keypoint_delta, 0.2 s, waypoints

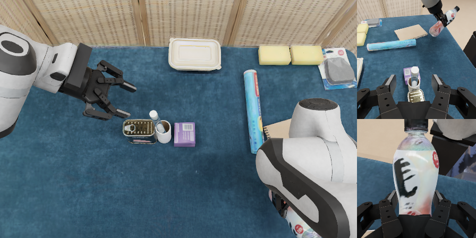R 318 746 34, 11 82 -57, -98 -2 -22, 58. L -118 598 278, 79 60 -11, -15 2 -99, 60. Camera 862, 1 93 36, 100 -1 0

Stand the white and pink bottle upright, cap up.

R499520516511443456592449461 L499492503495503494498503503
